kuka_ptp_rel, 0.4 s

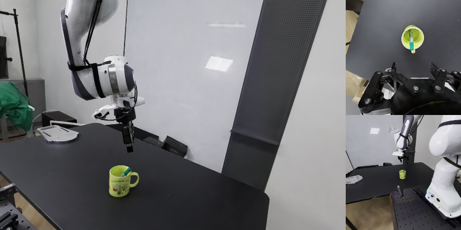R joints 2 17 9 -134 -34 149 93, 508 68 207, 7 -25 -97, 80 59 -9, 88. Camera -19 -358 556, 86 43 -28, 48 -87 14

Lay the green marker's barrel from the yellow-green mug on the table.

PTP_REL {A1 -0.34, A2 3.29, A3 0.18, A4 -0.94, A5 -3.50, A6 5.90, A7 7.09}
